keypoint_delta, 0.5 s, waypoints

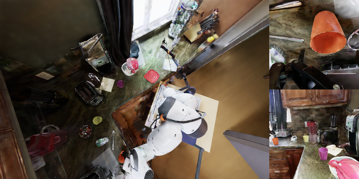R -89 865 -427, -50 85 -16, 31 0 -95, 88. Camera 988, 0 97 23, 100 0 0

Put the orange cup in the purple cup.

R476548491499500504502500496
